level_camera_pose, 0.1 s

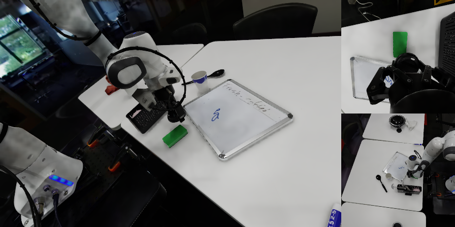R -159 437 503, -2 100 -3, -54 2 84, 80. Camera 508, -26 61 75, 92 39 0
R460609376498600497446502584080

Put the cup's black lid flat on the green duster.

R455612368499600500445500583080
